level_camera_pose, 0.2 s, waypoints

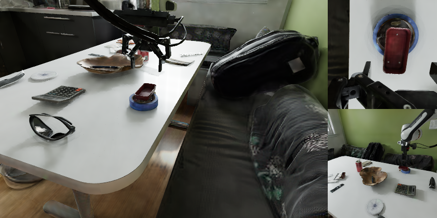R -49 207 596, 0 100 0, -97 0 23, 88. Camera 322, 2 51 86, 100 -4 0
R488552399500600500403500523088

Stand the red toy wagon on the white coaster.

R488553399500600500403500523088
